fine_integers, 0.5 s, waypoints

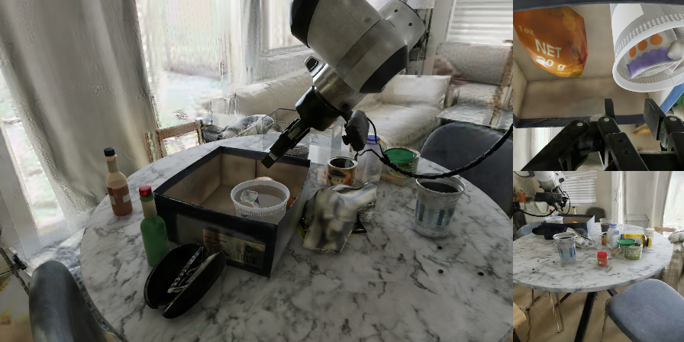R 615 81 196, 51 38 -77, -51 86 9, 36. Camera 116 499 485, 72 -54 -44, -61 -79 -3
61501,8120,19573,-6180,24056,3391,3557

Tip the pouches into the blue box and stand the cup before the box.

62701,8521,18300,-6684,22882,3793,3621
